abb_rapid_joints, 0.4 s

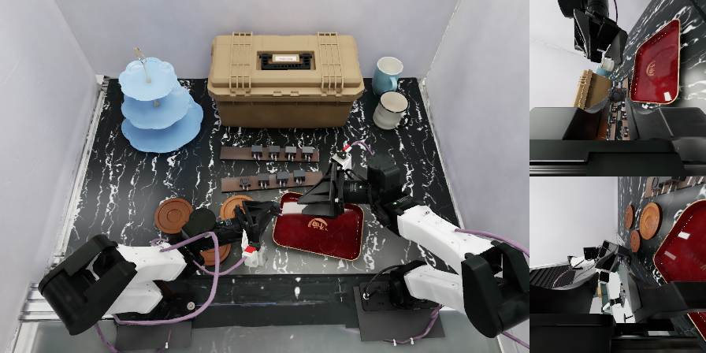R joints 21 66 25 16 -55 68, 194 -69 170, 21 95 -24, 1 -25 -97, 58. L joints -46 74 9 58 29 64, 192 18 135, 25 -96 -9, -50 -5 -87, 30. Camera -164 50 946, 49 -3 -87, -5 -100 0
T_ROB_R: MoveAbsJ [20.9,65.9,25.1,16.1,-55.1,67.5], vmax, fine, tool0;
T_ROB_R: g_MoveTo 58.2;
T_ROB_L: MoveAbsJ [-46.3,73.5,9.3,58.0,28.7,63.6], vmax, fine, tool0;
T_ROB_L: g_MoveTo 29.7;

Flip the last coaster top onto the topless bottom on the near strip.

T_ROB_R: MoveAbsJ [18.5,65.9,20.5,27.1,-60.2,75.0], vmax, fine, tool0;
T_ROB_R: g_MoveTo 58.5;
T_ROB_L: MoveAbsJ [-43.5,82.1,10.5,74.4,47.1,77.7], vmax, fine, tool0;
T_ROB_L: g_MoveTo 18.8;
